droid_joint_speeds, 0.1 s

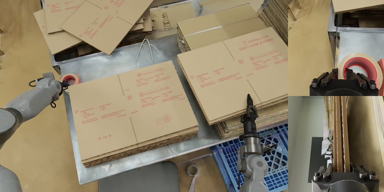R joints 92 -67 -122 94 117 -11 -9, 489 -533 211, 98 -17 -3, -4 -3 -100, 36. L joints 161 60 -71 -47 -142 11 -17, 701 388 31, 54 15 -83, 26 -97 0, 20. Camera 159 -41 1096, 38 -2 -92, -6 -100 0

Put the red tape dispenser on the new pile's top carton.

[0.03, -0.01, -0.07, -0.05, -0.11, 0.05, 0.01, 1.00, 0.00, 0.00, 0.00, 0.00, 0.00, 0.00, 0.00, 1.00]
